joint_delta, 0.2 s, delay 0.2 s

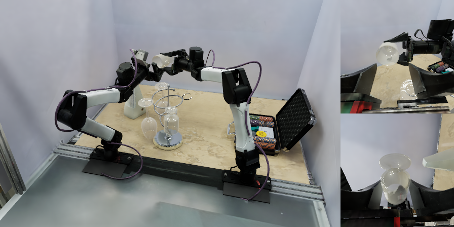R joints 40 115 98 17 -23 96, 401 157 342, 46 89 -2, -11 4 -99, 67. L joints -22 48 32 32 0 0, 317 175 338, 89 -36 27, -38 -93 -1, 88. Camera -829 -173 859, 81 19 -55, 23 -97 0

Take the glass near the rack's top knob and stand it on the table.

R499480498531499515487 L499496519508500504500
